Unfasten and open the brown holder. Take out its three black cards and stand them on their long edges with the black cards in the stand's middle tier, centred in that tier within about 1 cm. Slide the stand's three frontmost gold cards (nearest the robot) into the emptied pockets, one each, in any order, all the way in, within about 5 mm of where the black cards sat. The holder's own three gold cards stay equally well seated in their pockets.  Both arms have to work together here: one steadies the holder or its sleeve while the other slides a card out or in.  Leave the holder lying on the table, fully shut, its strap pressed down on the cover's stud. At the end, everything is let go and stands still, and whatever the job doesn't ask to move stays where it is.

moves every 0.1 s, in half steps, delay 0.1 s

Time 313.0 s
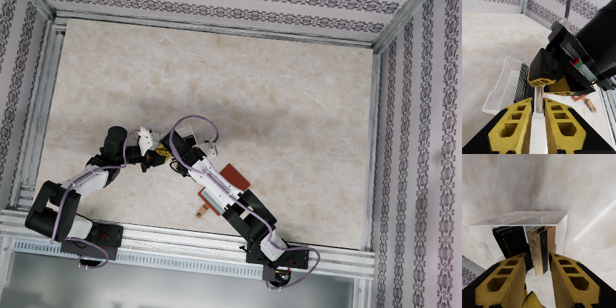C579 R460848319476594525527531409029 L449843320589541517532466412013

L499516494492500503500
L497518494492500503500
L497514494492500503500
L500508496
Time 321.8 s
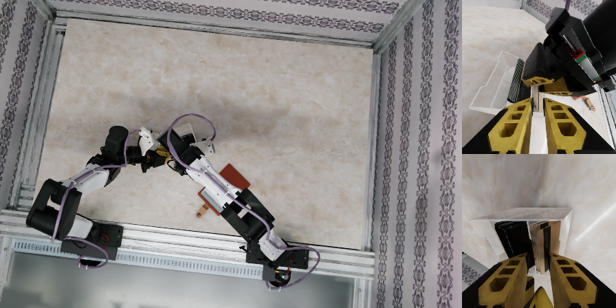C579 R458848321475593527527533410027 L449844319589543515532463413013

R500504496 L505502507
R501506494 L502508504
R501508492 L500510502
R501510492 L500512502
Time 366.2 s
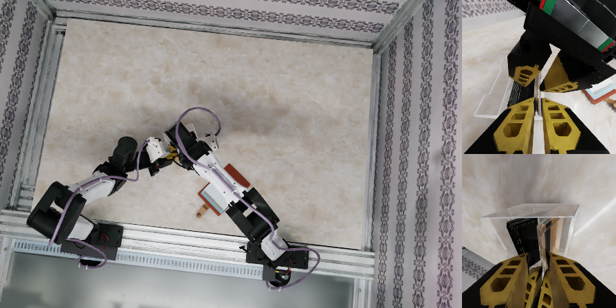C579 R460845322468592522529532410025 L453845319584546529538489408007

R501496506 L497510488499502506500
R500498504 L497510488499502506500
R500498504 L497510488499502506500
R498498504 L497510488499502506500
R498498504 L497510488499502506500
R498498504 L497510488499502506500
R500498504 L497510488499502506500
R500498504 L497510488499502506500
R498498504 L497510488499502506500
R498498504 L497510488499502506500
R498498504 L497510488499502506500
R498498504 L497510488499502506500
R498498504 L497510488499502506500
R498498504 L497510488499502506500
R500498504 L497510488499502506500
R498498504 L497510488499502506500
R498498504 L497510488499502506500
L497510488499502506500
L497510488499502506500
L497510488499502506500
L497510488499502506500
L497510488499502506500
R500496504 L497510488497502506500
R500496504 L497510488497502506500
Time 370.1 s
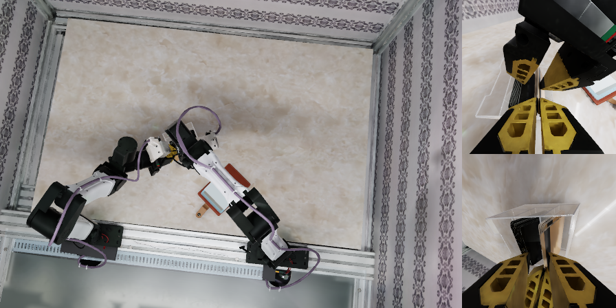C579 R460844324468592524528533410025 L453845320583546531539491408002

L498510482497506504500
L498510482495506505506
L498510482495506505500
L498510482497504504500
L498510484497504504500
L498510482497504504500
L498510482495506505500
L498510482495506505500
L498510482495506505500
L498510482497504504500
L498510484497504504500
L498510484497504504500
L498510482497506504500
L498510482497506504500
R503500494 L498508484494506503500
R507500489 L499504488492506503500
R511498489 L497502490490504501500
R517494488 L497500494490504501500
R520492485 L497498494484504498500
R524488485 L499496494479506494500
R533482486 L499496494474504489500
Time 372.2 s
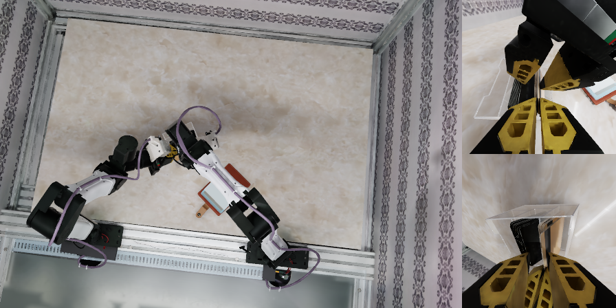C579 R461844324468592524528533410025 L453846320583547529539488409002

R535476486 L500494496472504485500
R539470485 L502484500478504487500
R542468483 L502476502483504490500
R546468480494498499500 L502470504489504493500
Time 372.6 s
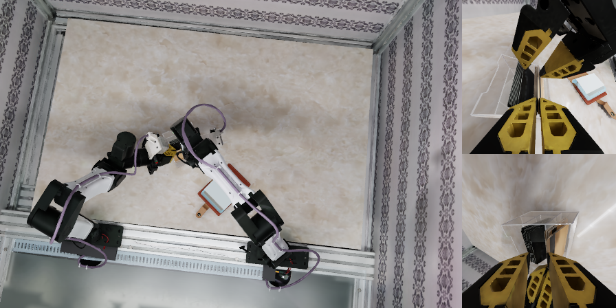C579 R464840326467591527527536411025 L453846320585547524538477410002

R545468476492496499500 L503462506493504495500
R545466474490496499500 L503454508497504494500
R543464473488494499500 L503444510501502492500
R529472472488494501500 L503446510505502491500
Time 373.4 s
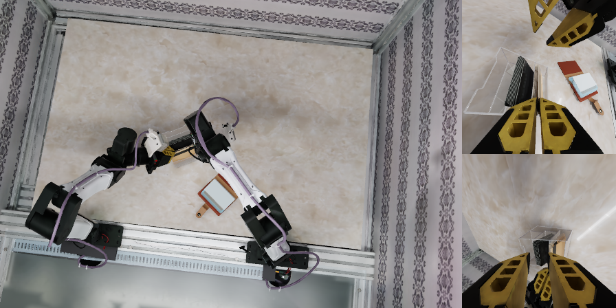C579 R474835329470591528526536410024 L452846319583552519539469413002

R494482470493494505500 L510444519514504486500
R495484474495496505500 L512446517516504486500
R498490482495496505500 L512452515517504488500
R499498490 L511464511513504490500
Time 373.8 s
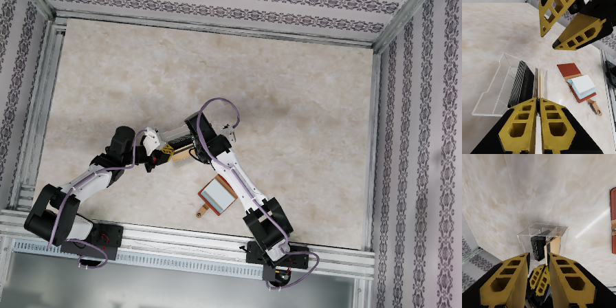C579 R474832326468591526527535410024 L451843320584550519538469413002

R499504494 L511476509509502493500
R500506496 L507484507507502495500
R500504500 L505490505506500497500
R500504502 L502494504
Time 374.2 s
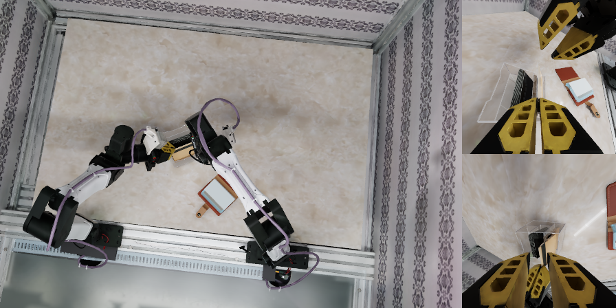C579 R473832325467591524527534410024 L452840321586547520536471411002

R500504502 L502496502
R500504502
R502504502
R502504500
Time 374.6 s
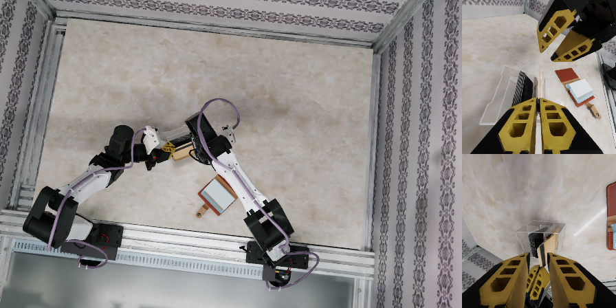C579 R473832325467591524527534410024 L453839321586546520536472411002

R502504500
R500504500
R502506500
R502506500
R502504500
R502506498
R502504498
R502504498
R502506498
R502504500
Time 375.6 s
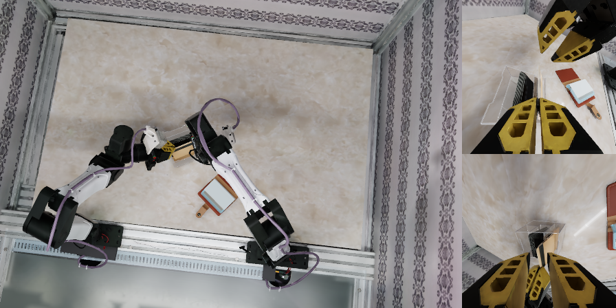C579 R473832325467591524528534410024 L453839321586546521536472411002

R502504500
R508498497500494496540 L498486500
R514492498502488496540 L496470498
R520486498502482496540 L495460495504502502500
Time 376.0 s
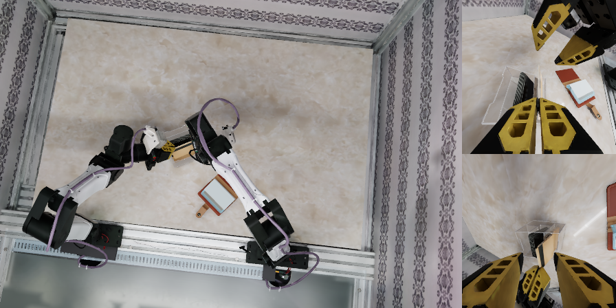C579 R473832325467591524529534410054 L453838322586546522537473411002

R524480499502480496529 L497462488506504503500
R524472501502480498519 L498476480513508508500
R520464500504478500505 L501486474522510513500
R516456502506476501500 L505488471530512517500
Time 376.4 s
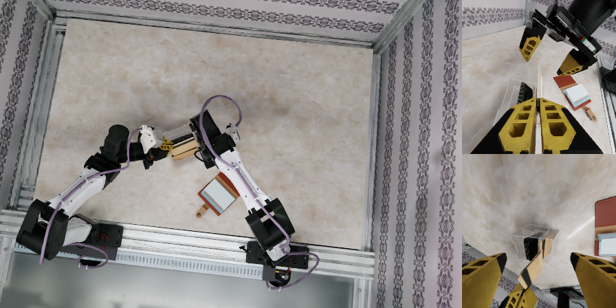C579 R477833324469593519538531413092 L452829322587543524536479409002

R515448504506476503500 L508486467534514516500
R517444504508476503500 L506494469536514518500
R517444504508476503500 L502504469536512518500
R516446500508474501500 L502518469537512520500
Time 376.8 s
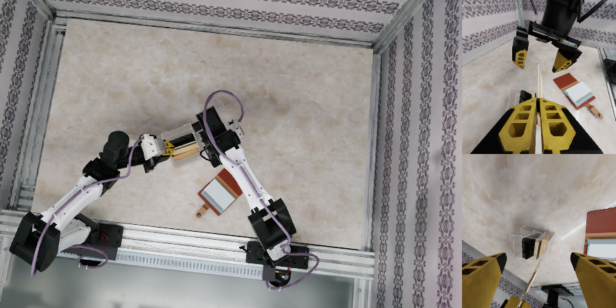C579 R481831324469594516548530417092 L455822318587541528531499405002

R516448500506474501500 L500528466537512520500
R518448500506474501500 L500534466537512522500
R518450500506476503500 L500530470541510519500
R520452500506476501500 L501522474542512517500
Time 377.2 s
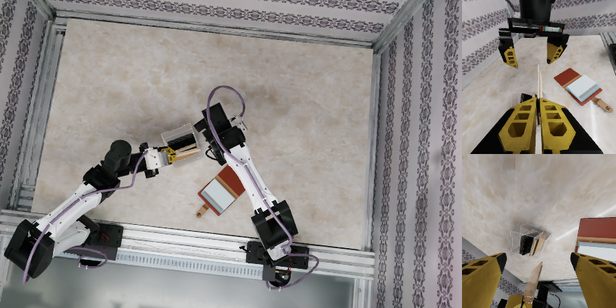C579 R484827324469594513558529424092 L456821313586541530524519405002

R518452498506476501500 L501518476544512517500
R518448498506476501500 L503514477546512515500
R518450498506476503500 L505514475546512515500
R511458495506476501500 L505514475546510515500
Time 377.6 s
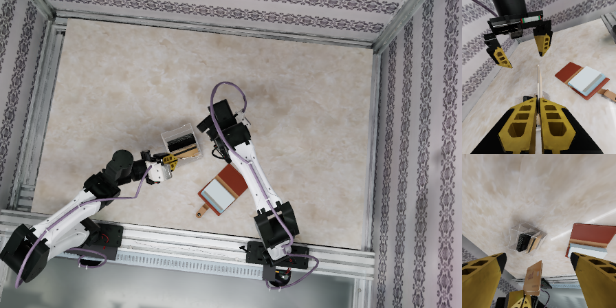C579 R487824324469595510566529431092 L457821309586540533516540410002

R503466490504476502500 L503512477548510514500
R495468489504474502500 L504512479548510514500
R491468489506474501500 L502512482548510514500
R489472489506476501500 L502516484548510512500
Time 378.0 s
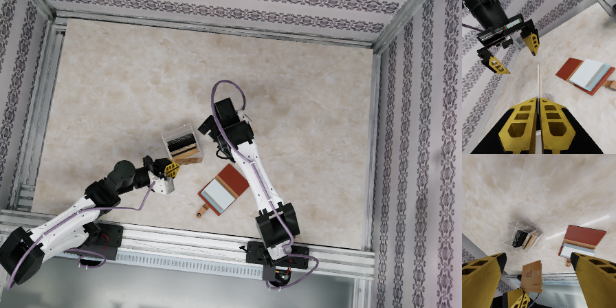C579 R489822323470595507574528439092 L459820305586537536508559420002

R488476487504476502500 L502520486548510512500
R488476487504476502500 L502522486548510512500
R486474488504476502500 L502520486548510512500
R484474488504476502500 L502518486550510512500
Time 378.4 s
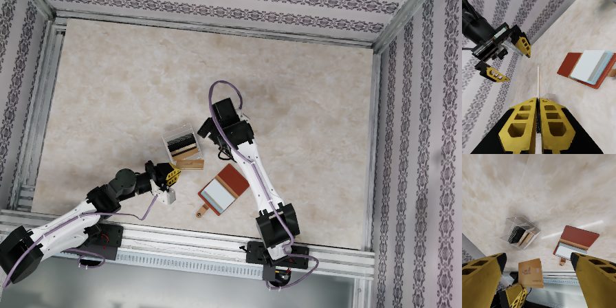C579 R489821321471596505580527447092 L460821301586534537500575433002

R482476486504474502500 L502518486550510512500
R482478486504474502500 L502518484550510512500
R482480486504474500500 L502520484548510512500
R482480486502474500500 L502522486548510512500
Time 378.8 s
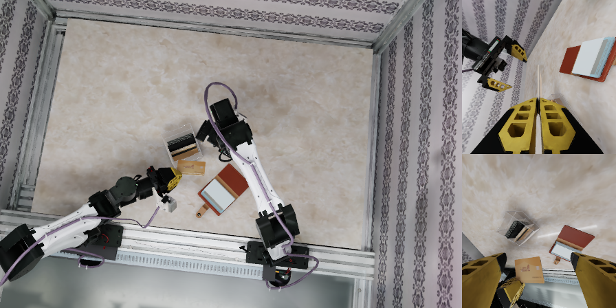C579 R488820320472596503586526456092 L461822298588529539492588452002

R482480486502474500500 L502526486548510514500
R484484488502476500500 L501528488548510514500
R486490486500476498500 L501526488548510514500
R474496481500476498500 L501524490548510514500
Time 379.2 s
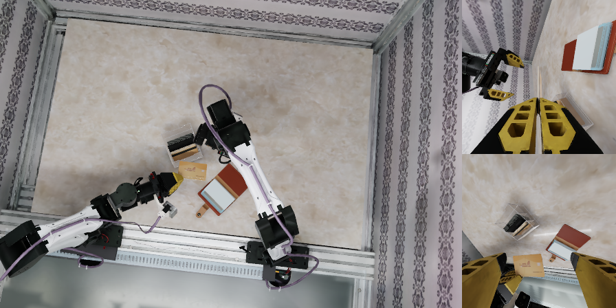C579 R487818318473596501591526467092 L462823295589525539486595473002

R459498477502474498500 L501522488548512512500
R453502477502476498500 L499520488546510513500
R455504481500480498500 L499520490542510511500
R466506488500484498500 L499516490535508510500
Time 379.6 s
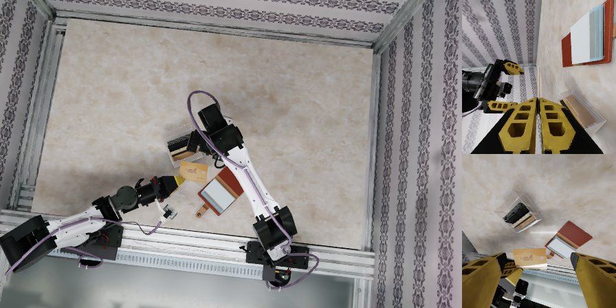C579 R482818313473596498594526478092 L463825293590521539480598495002

R477504497500490498500 L497516492525506507500
R479504496500492498500 L495518491521504508500
R479504496502492496500 L495522491519504508500
R477504497502492496500 L495526489517504510500
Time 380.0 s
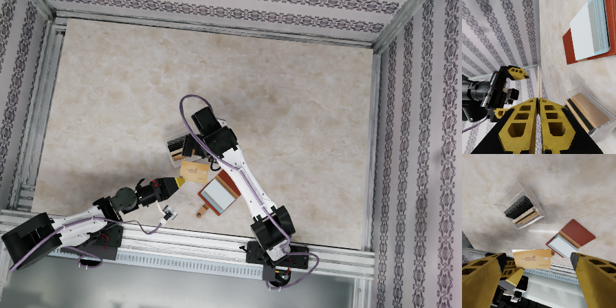C579 R479818311474596497595525483092 L463824292591517539479597508002

R477504497502492496500 L495528491517504510500
R478504499502492496500 L495526491517504510500
R482504500502494496500 L495526491515504510500
R486502504 L493524491509504509500
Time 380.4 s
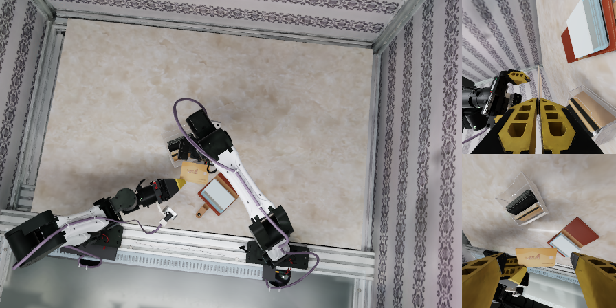C579 R476819309474597495596525487092 L464824292591516538477596516002

R493502505 L493524491505502507500
R495502507 L493526491503502506500
R497502506 L493526491503502506500
R497502506 L493526491501502506500
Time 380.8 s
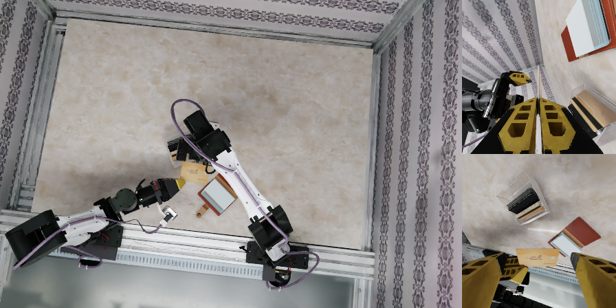C579 R475819309474597495596525488092 L464824292591515538476595519002

R497502506 L495522493501502506500
L498510496
L500504498
hold
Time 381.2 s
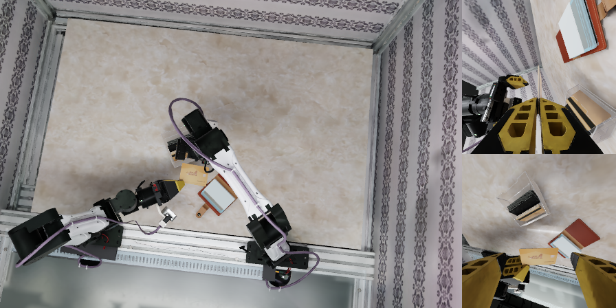C579 R475819310476597496597524489092 L463827291591517538474595520002

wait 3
R495516495504502502500
R491530489508504503500
R493534489508504503500
R490520497515506506500
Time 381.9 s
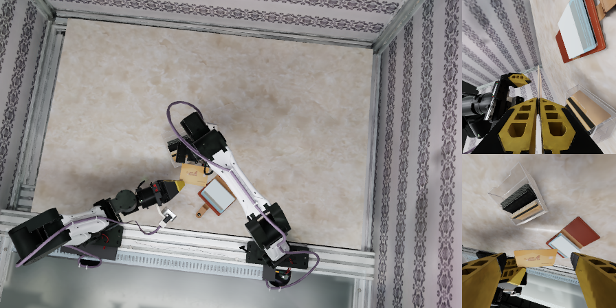C579 R475824307479598492597520489092 L463827291591517537474594520002

R487500510522510512500
R487496510522510513500
R489494507520510512500
R489496507515508510500
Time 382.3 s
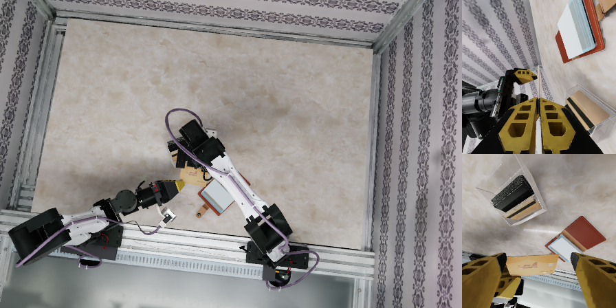C579 R474828306479598496597520489092 L463827290591517537474594520001

R489498505513508508500
R486502504511506509500
R486504502509506509500 L502494502
R488500501509504509500 L502492502
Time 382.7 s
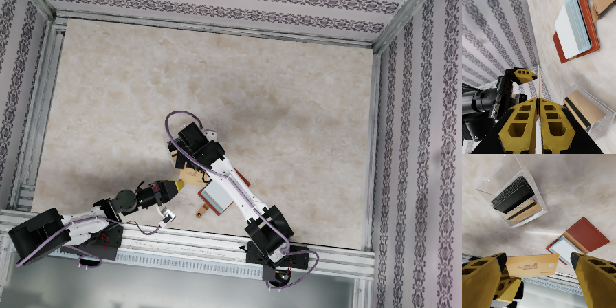C579 R474830305479598499597521489092 L462829291591519538472594519001

R490494501507504509500 L502488502
R490492501507504509500 L504486502
R490492501507504509500 L504486502501500494500
R490492501507504509500 L504486502
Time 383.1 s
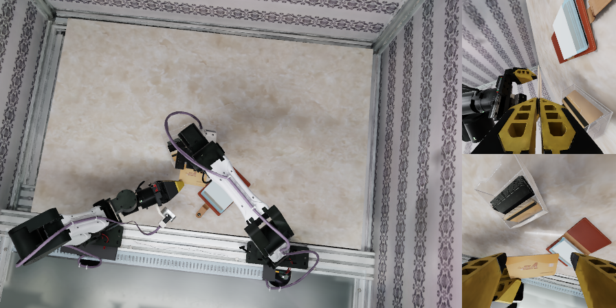C579 R473831305479598499597521488092 L462829291590520538471594519001

R492492501507504509500 L504486502
R492490501505502507500 L504486502
R492492501505502505500 L504488502
R494498501 L502492502
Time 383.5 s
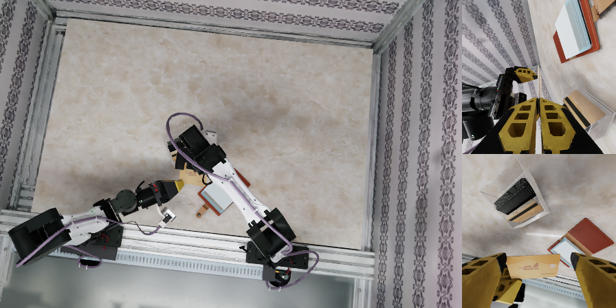C579 R473830305477597502596524488092 L462828291591518538473594519001

L502496502
L502496502
L502496500
L502496500
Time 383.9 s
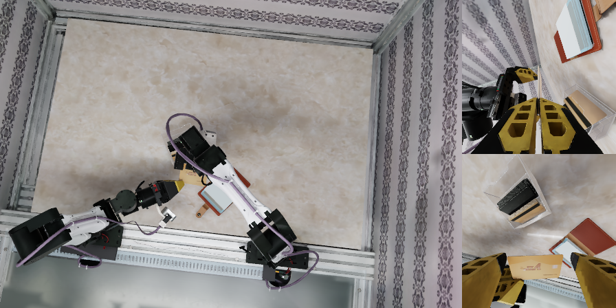C579 R472830305476597503596525487092 L462828291591518538473595519001

L502496500
L502496500
L502496500
L502496500
L502496500
L502496500
L502496500
hold
hold
L502496500
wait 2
R500498500
R500494500
R498494500
R494494501
R494494501
R492494501
R492496501498500502500
R492498501
R492500501500498504500
R492502503
R492502503
R494502501
R494502501
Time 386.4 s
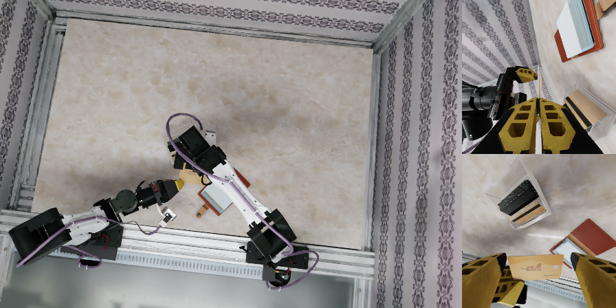C579 R472830306475597504596525487092 L463828291590518539473595519001

R494502501
R494500501
R494500501
R496502500
R496500500
R496502500
R496500500
hold
R503502496 L492514503
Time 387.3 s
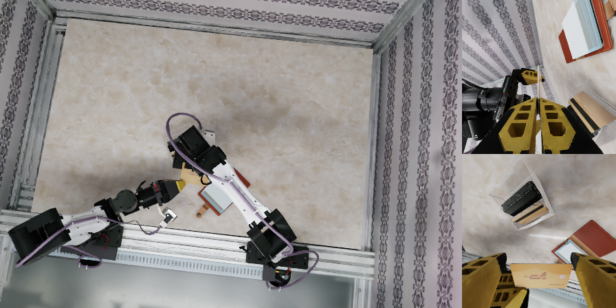C579 R471829306473596505595528488092 L464824290592513537478595521002

R505504495 L484538504493496513500
R507504495 L484544504494494515500
R507504495 L484542504494494515500
R507504495 L484542504493494513500
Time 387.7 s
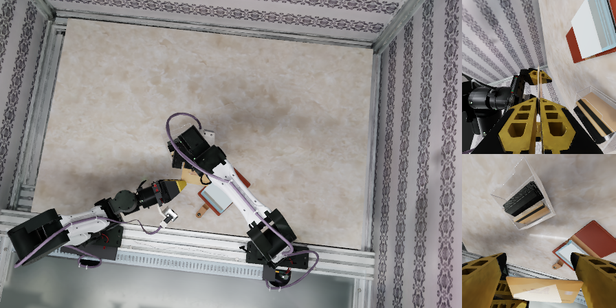C579 R471829306472596505595528488092 L465822290593511536480595523002

R507504495 L486540504493496513500
R505504495 L490532503493496511500
R505504495 L496522502495498509500
R506502497 L496520502497498506500
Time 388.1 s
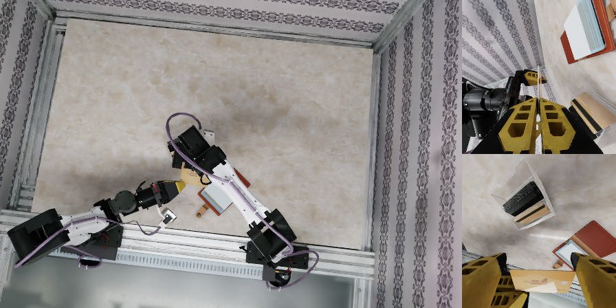C579 R471829306472596505595528488092 L464825290592514536477595522002

R504502498 L496516502497498506500
L496512502
L498508502
hold
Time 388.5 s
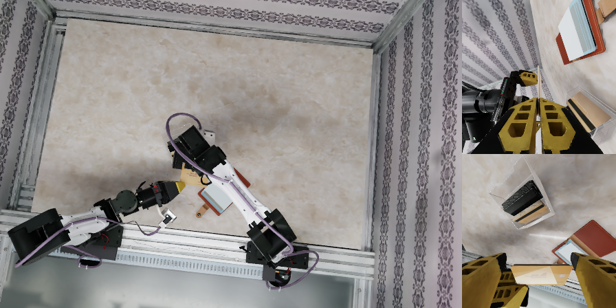C579 R471829306473596504595528488092 L463827290591518536474594520002

L500496502
L500492502
L500490502
L500490502
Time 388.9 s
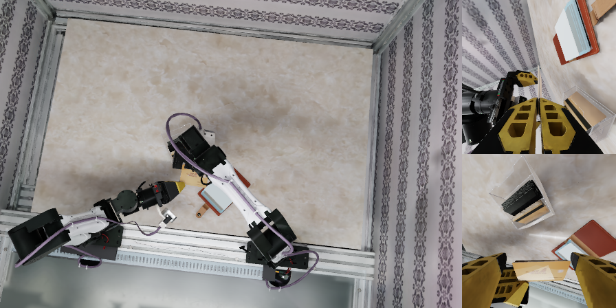C579 R471829306473596504595527488092 L463829290591519537472594519001

L502490502
L502490500
L502490500
L502490500
L502490500
L502490500
L502490500
L502490500
L502492500
L500492500
L500494500
L500496500
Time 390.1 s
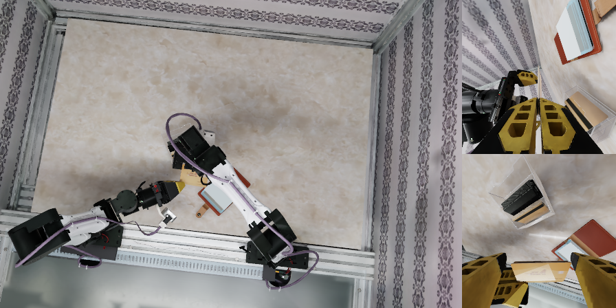C579 R471829306473596504595527488092 L463828290591518537473594519001

hold
R502500502
R504502502
R506500499
R506500497
R506500497
R505498495
R505496493
R505494493
R505494493
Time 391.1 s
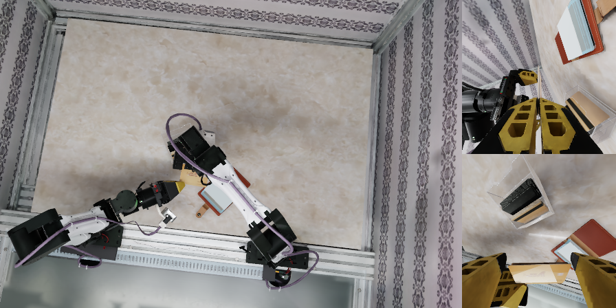C579 R471830305473596504596527488092 L463828290591518537474594520001

R503492496
R503492496
R503490496
R503490496
R502490498
R502488498
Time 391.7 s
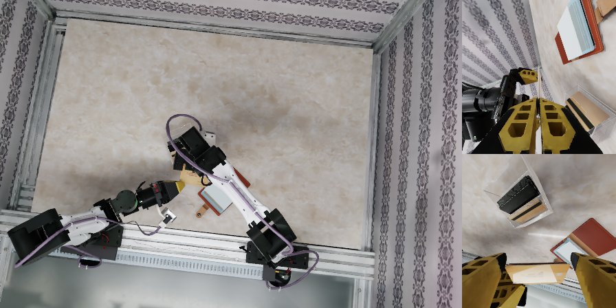C579 R472831305474597503596526488092 L463828290591518537474594520001

R500488500
R500488500
R500492500
hold
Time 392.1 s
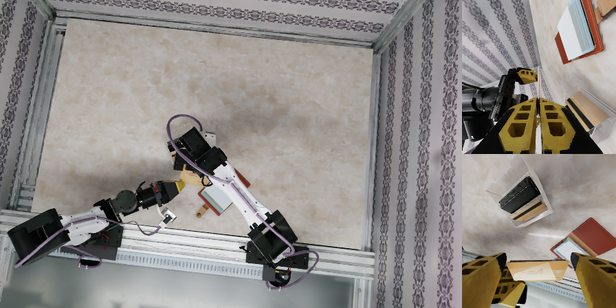C579 R472829305473596504596527488092 L463828290591518537474594520001

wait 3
R500498500
R500498498
R502496498
R502494498
R502494498
R500496500
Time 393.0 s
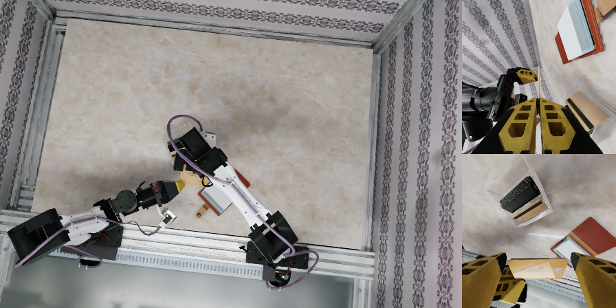C579 R472829304473596504596527488092 L463827290591518537474594520001

hold
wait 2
R498498500500500502495
R498498498500500502495
R498498500500502502492
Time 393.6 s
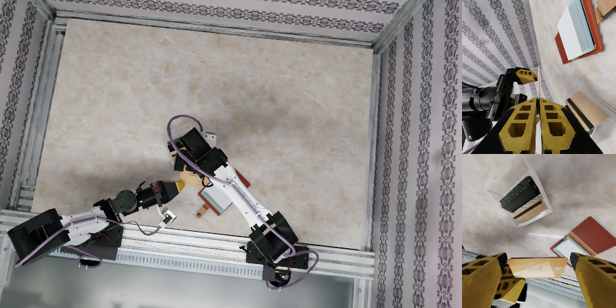C579 R472829304473596504596527488090 L463827290591518537474594520001

R500498500500502500492
R500498502500502500492
R500500502500502500492
R500500502500500500495
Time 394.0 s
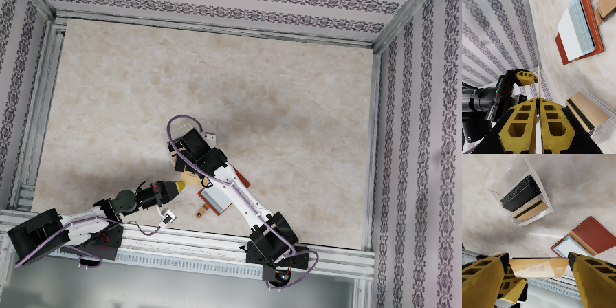C579 R472828304473596504596527488084 L463827290592518536474594520001

R501498506500500500495
R501498508500500500506
R501498512
R502496514
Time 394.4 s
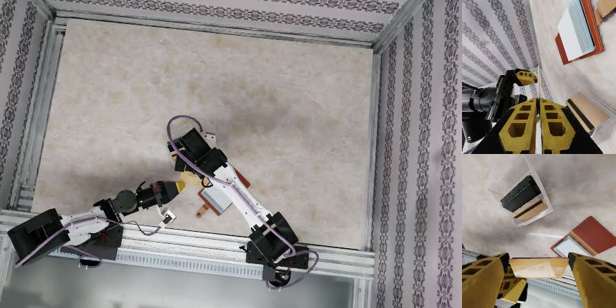C579 R472828304473596504596527488084 L463827290592518536474594520001

R502496516
R500496518
R501496522
R501496524
R501498524 L500504502
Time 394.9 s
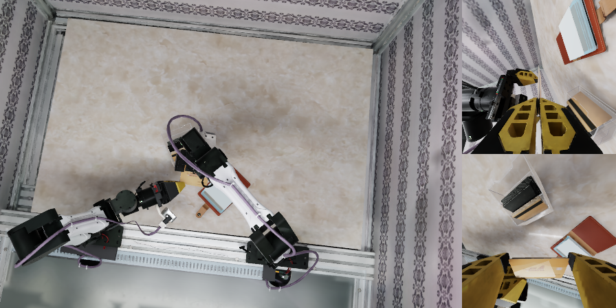C579 R472828304473596504596527488084 L463827290592516536475595521001

R501502524 L500508500
R501504522 L500510500
R501504522 L500510500
R501504522 L500510500
R501504522 L500510500
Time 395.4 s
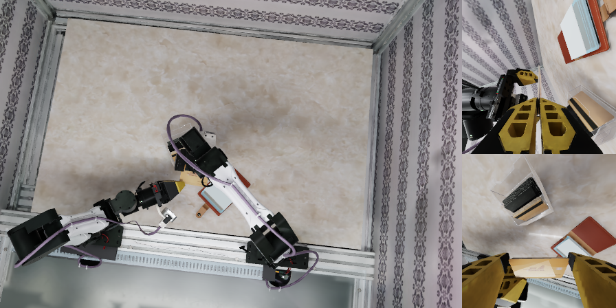C579 R472827304473596504596527489084 L463826290592516537475595521001

R502504520 L500510498
R504504516 L502510496
R504502514 L501508494
R505502511 L501508494
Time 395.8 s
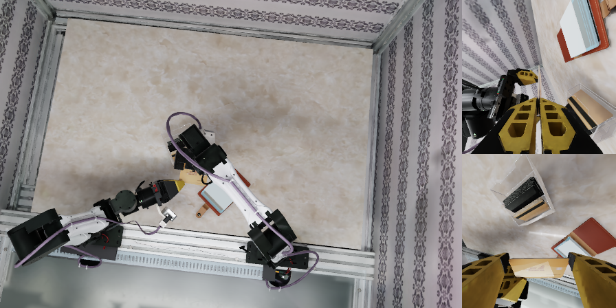C579 R471828305472596501596528490084 L463826291591516538475595521001

R505500511 L502506496
R505500509 L502506496
R505500509 L502506496
R505500509 L502506496498502500509
R505500509 L502506496
R505500509 L502506496
R505500507 L501506494
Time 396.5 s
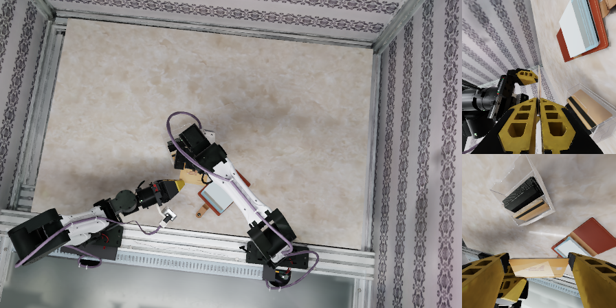C579 R471828305472596501595528489084 L463827291591516539474594520002

R505498507 L501504494
R505498507 L501504494
R505498507 L501504494
R505498507 L501504494
R505500507 L501504494
R505500507 L501504494
R505498507 L501504494
R505498507 L501506494
R505500507 L501504494
R505500507 L501504494
R505500507 L501504494
R503500506 L501504494
R502500504 L501504494
L501504494
L501504494
L501504494
L500504496
L500504496
L500504496
L500504496
L500504498
L500504496
